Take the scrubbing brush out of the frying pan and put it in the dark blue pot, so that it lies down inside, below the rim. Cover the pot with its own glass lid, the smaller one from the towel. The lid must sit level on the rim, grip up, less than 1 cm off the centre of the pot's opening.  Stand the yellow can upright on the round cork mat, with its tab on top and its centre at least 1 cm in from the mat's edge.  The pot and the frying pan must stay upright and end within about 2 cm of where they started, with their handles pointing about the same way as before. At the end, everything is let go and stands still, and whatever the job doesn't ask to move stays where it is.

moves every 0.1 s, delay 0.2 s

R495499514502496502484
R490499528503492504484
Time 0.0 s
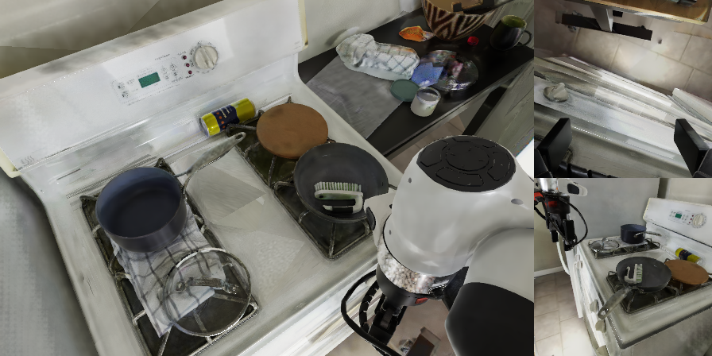C555 R547646289507599491555504584088e643553235

R486498541505489505487
R484498550506487505500
R482497554506486505500
R484498544505488504500
R484498544505488503500
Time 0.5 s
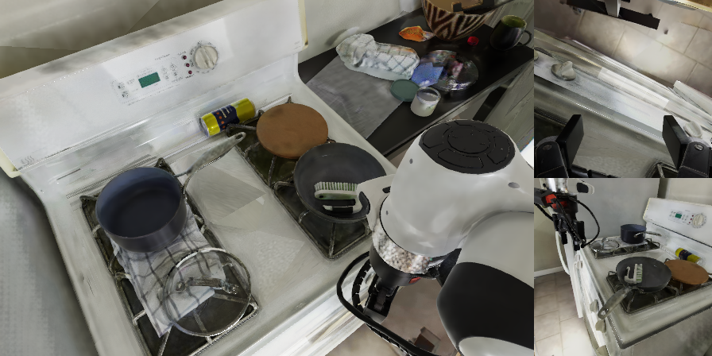C555 R543645298501600496547503588072e641552237

R483497545506487504500
R482496550507485504500
R485497542506488503500
R485497544506488504500
R484497546506487504500
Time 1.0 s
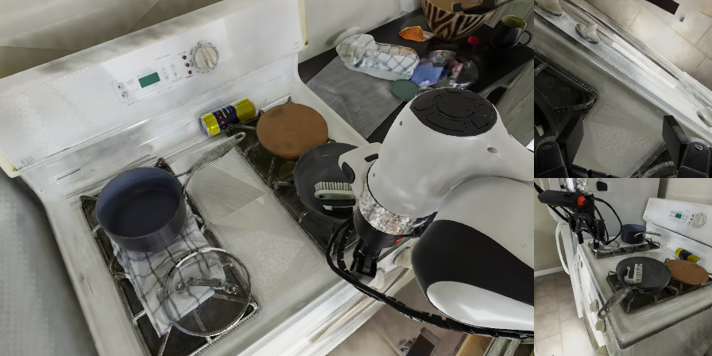C555 R538645313495600502533500594072e635550243

R483496551506486505500
R487497543505488503500
R486497545505488503500
R485497547505487504500
R483496551506485505500
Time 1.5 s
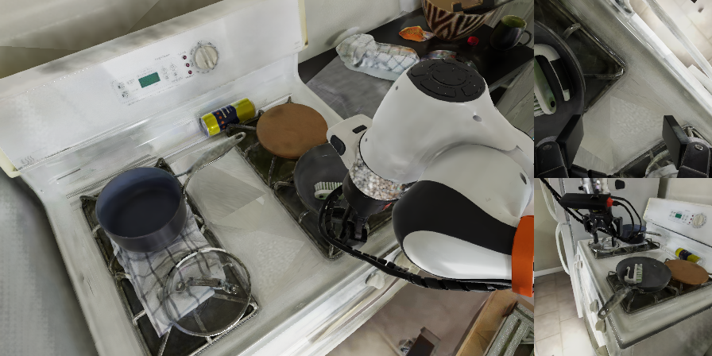C555 R533644327488599506520497598072e629548249

R486497543504488504500
R484497542504488504500
R481497543503487505500
R478496547503486507500
R481497539502488506500
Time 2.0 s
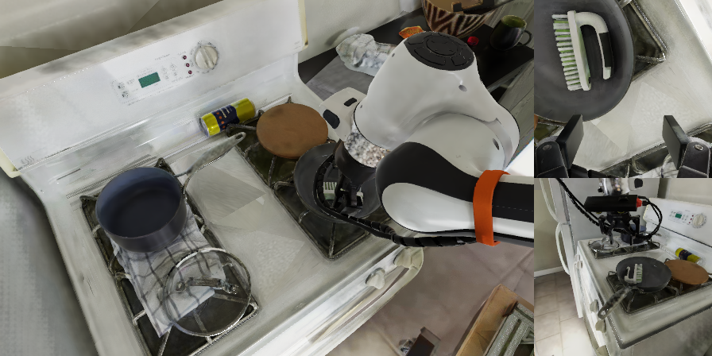C555 R530643343482598510507491599072e623548255

R480498541503488506500
R478498542504487506500
R475497546505486507500
R479497539505489505500
R477499541506488505500
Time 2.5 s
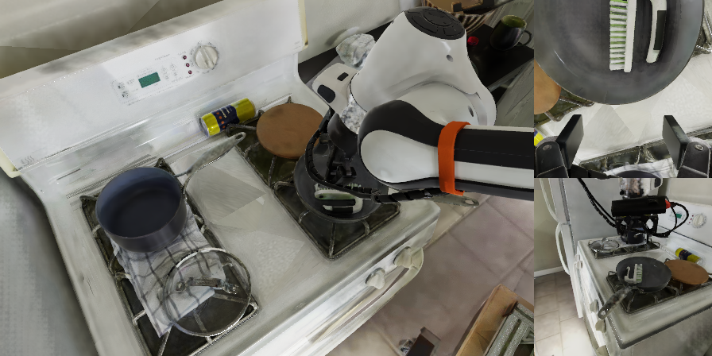C555 R525642357474596511493487599072e616548262

R474499542508488506500
R472499546509486507500
R477500539507489505500
R475501540509489505500
R472501542511489506500
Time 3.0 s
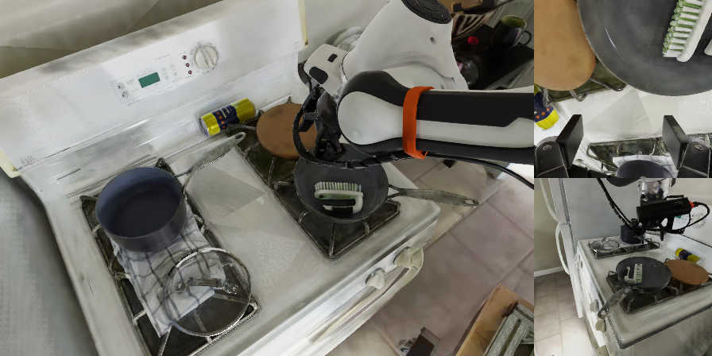C555 R519642371465593514481479596072e609550269

R469502544513488507500
R467504545514488507500
R466506546516488507500
R467506542515489506500
R464509541516489506500
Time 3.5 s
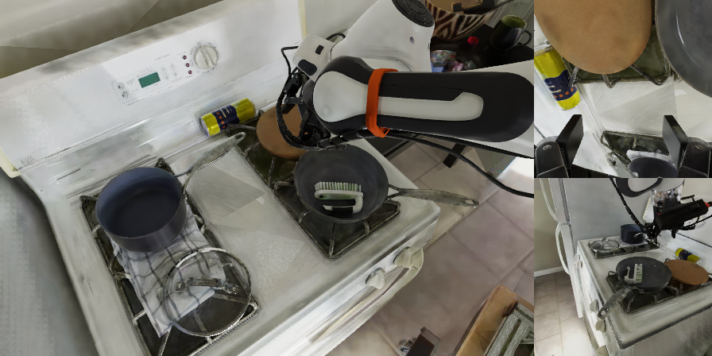C555 R510643384456587521470464589072e600553276

R462510540517489507500
R463510538516490507500
R462514536515491506500
R461517535515492505500
R459519534514493506500
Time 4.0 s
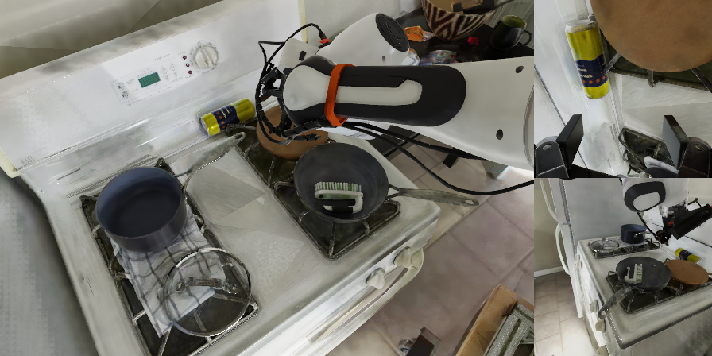C555 R498646396446579530463446576072e591559284

R467516528511495505500
R468520526509496504500
R471520524507497503500
R471520522506497503500
R474519520505498502500
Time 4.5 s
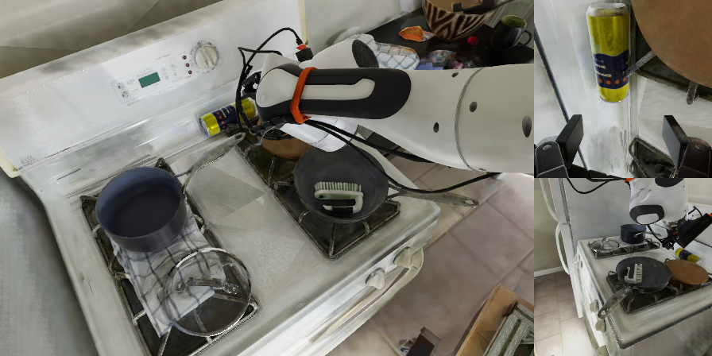C555 R486654404440572535461435565072e583567293

R477516518504499502500
R484510514503499502500
R486507513503500502500
R488505511503500502500
R489505510502500502500
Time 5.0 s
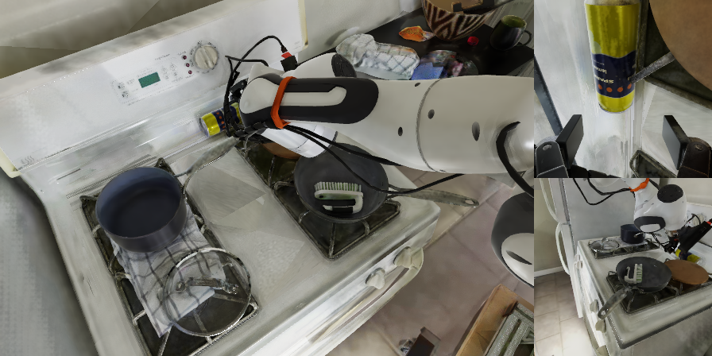C555 R479661408439570536460433563072e579575298

R490506509
R490507509
R491507509
R490507509
R492505508
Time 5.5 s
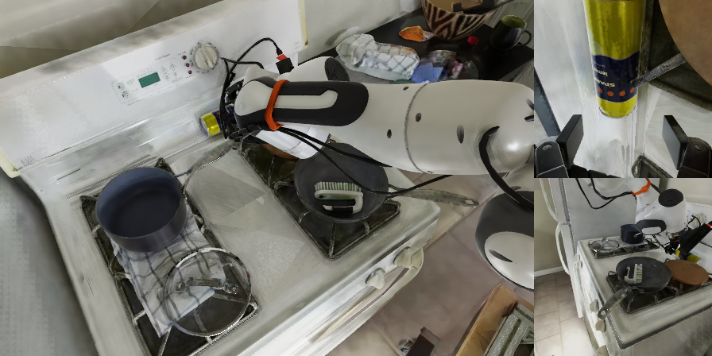C555 R476663410438570537461432562072e577578300

R494503507
R495501506
R496499505
R496499505
R497499504
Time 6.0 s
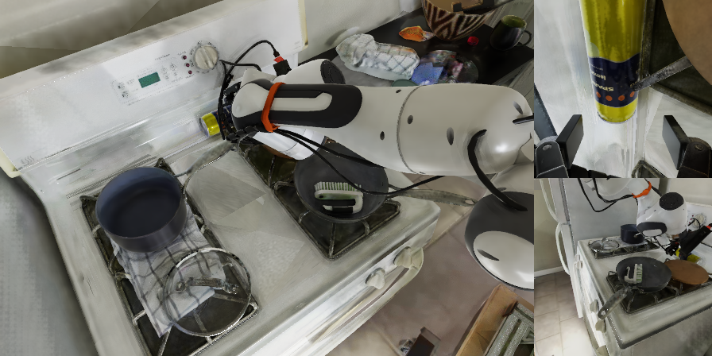C555 R475665411438570537461432562072e576580301

R498500504
R499500503
R499500502
hold
hold
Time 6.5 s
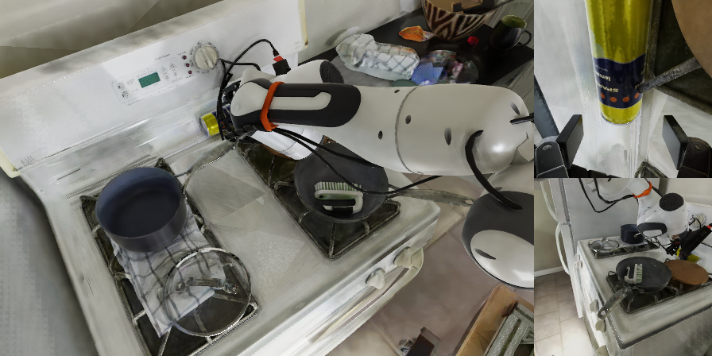C555 R475665412438569538461431562072e575581302

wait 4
R499502501
R497503503
R495505505
R495505505
R494506505
R493507505
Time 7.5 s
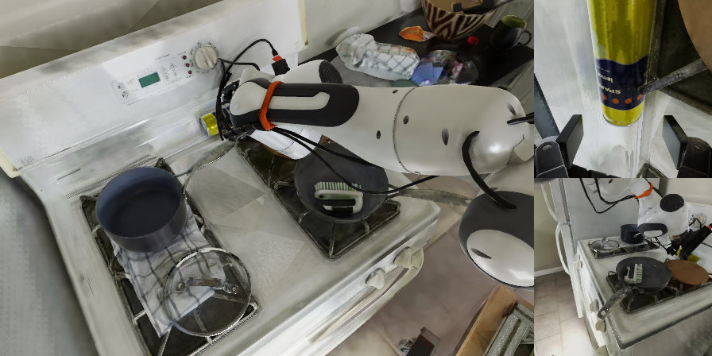C555 R474665412437568538462431561072e575582303

R492507505
R492507504
R492507504
R491508503
R491508503
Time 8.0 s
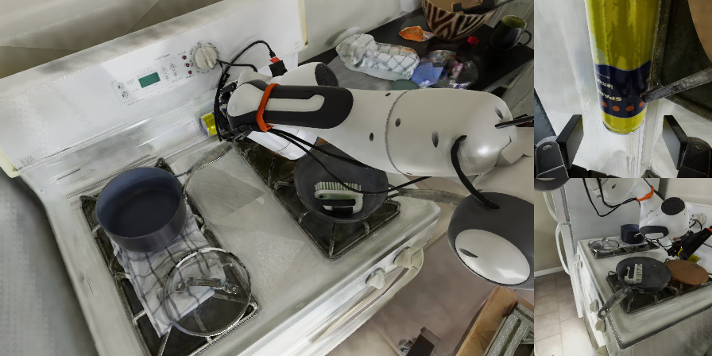C555 R472667414437568538462430561072e574585304

R492507502
R492507503
R492507503
R491507503
R491508503
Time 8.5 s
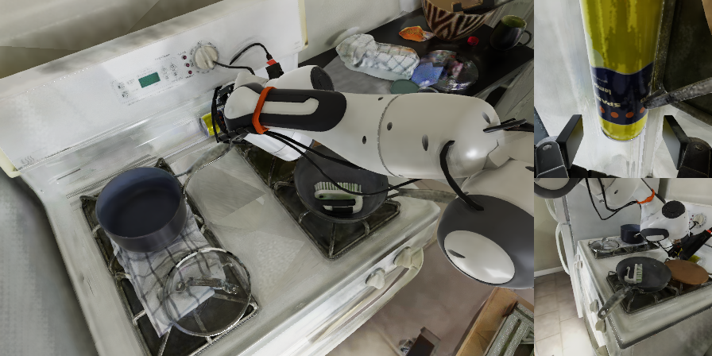C555 R470670415437567538462430561072e572588305

R491508504
R491508504
R492508504
R491509504
R493508503
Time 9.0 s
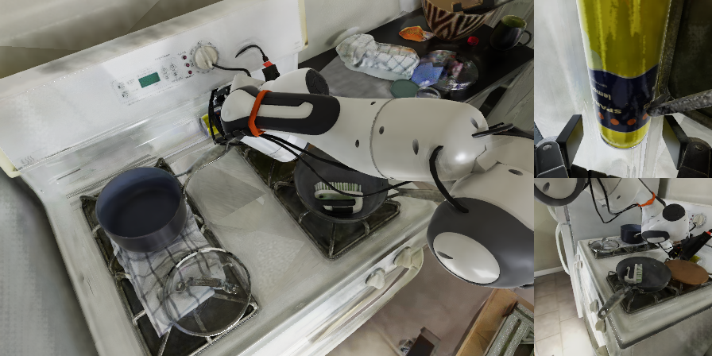C555 R468672417436567538462430560072e571591306

R493508503
R492508503
R492508503
R492508503
R494507501
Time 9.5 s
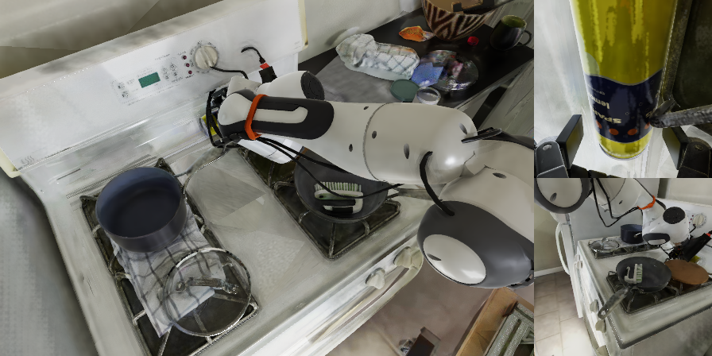C555 R466674418436567539463429560072e569594307

R495505500
R497503500
R498502499
R498502499498500498500
R498503498498500497500
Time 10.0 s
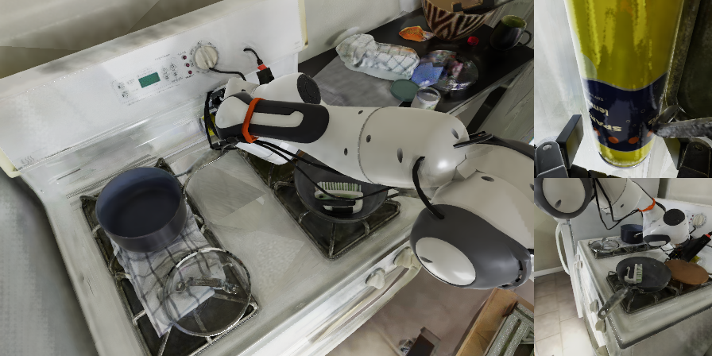C555 R465675419436566539463429560072e568597308

R499502498
R499502498
hold
hold
hold
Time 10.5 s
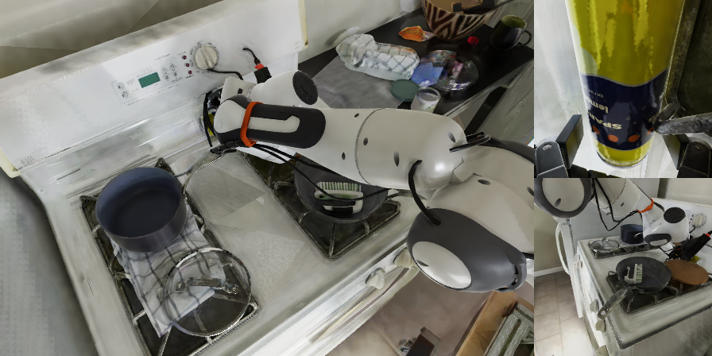C555 R464676418438568538461431561072e567597307

hold
hold
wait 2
R499501501500499501495
R497502502500499501495
R497502502500500501460
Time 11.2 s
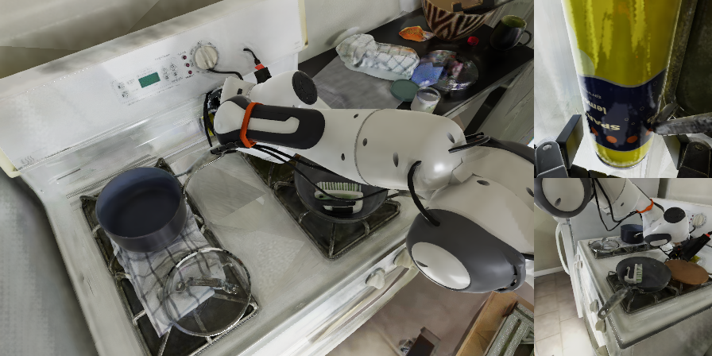C555 R464676418438569538461431561071e567597307

R498502502500500501460
R499501501500500500460
R500501501500500500460
R500501501500500500460
R500501501500500500460
